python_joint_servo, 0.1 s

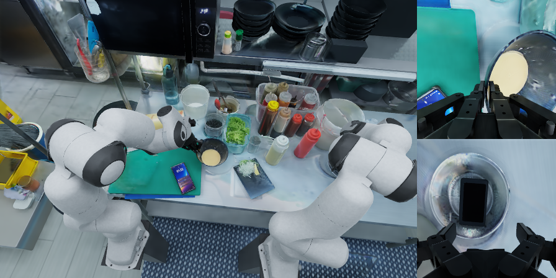R joints -20 17 -19 -124 7 139 16, 433 -709 129, -2 -1 -100, -96 27 2, 85. L joints 3 3 -33 -145 -42 153 -38, 410 82 138, 0 -38 -92, 2 -92 38, 6. Camera -157 -13 1165, 53 3 -85, 10 -99 2
right.servo_j([-0.354, 0.298, -0.337, -2.157, 0.117, 2.424, 0.288])
right.gripper.move(0.085)
left.servo_j([0.056, 0.050, -0.575, -2.537, -0.733, 2.669, -0.671])
left.gripper.move(0.006)

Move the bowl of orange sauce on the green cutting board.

right.servo_j([-0.315, 0.056, -0.284, -2.471, 0.026, 2.522, 0.096])
left.servo_j([0.109, -0.077, -0.532, -2.650, -0.827, 2.595, -0.500])
left.gripper.move(0.000)
